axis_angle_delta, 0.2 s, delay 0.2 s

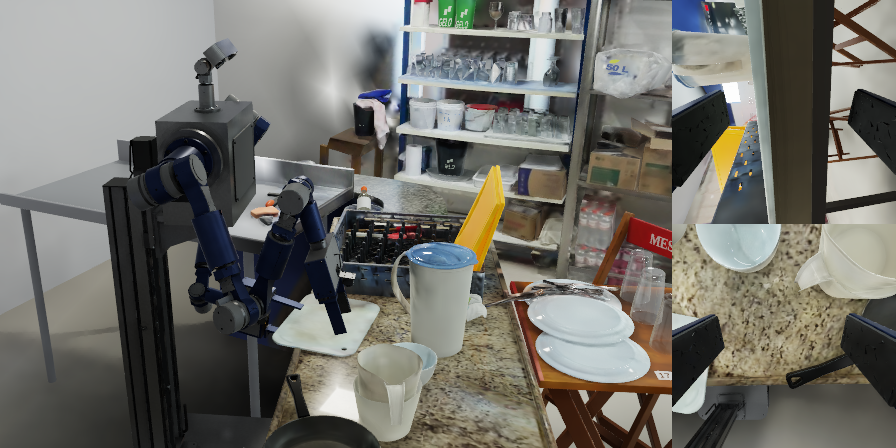R 388 -396 195, 28 0 -96, -1 -100 -1, 86. L 226 -45 -5, 97 -21 -15, -15 3 -99, 86. Camera 521 -1774 918, -10 93 -34, 99 11 0

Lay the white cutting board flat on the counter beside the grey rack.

right position: 0.2 0.1 0.2
left position: 0.6 -0.3 -1.6; rotation: -0.50 0.86 -0.09 0.2; gripper: 8.6
